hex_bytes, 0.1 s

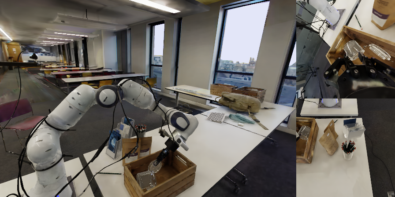R 53 573 683, -65 70 -29, 23 55 80, 44. Camera 720, 1 27 96, 100 -2 0

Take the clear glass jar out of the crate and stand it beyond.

7E37FC84F86284881A7FE
